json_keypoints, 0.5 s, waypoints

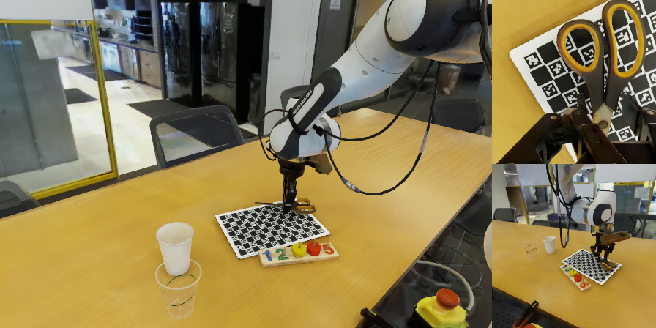R 577 -286 56, 5 -2 -100, -65 76 -5, 42. Camera 105 450 593, 60 -68 -42, -74 -68 4
{"arm": {"points": [570.9, -283.5, 175.8, 596.7, -309.2, 57.4, 556.5, -262.2, 54.6]}}

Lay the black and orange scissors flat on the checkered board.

{"arm": {"points": [575.1, -252.7, 166.8, 589.6, -263.7, 47.7, 574.1, -248.0, 46.4]}}
